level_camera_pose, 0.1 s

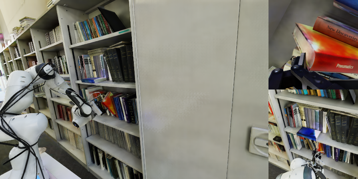R -326 396 1239, 51 -17 84, 58 79 -19, 88. Camera 611, -2 21 98, 100 8 0
R419599560551483584558579481088

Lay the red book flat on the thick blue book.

R417598557552479583574560469088
